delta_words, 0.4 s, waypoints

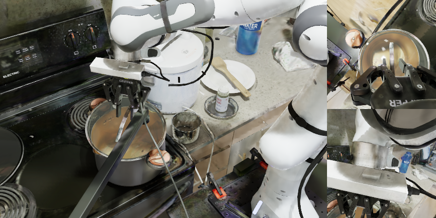R -113 712 753, -7 94 -33, -95 4 31, 40. Camera 928, 0 68 74, 100 1 0

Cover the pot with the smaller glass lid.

R right 2 up 51 away 8 tipaway 0 open 1
